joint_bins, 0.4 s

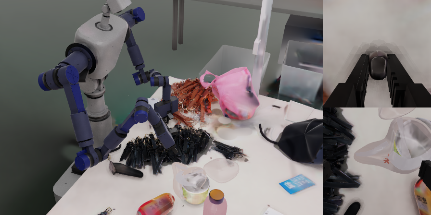R joints -49 69 98 -120 42 119 -18, 514 -337 236, 38 27 -89, 58 -81 0, 82. L joints 46 102 -35 -88 -17 113 -30, 334 88 18, -1 0 -100, -53 -85 1, 15. Camera 903 -1535 1301, -28 77 -56, 94 34 0

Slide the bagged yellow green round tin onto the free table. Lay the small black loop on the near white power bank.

128 128 128 128 128 128 128 254 126 124 124 92 121 159 136 0
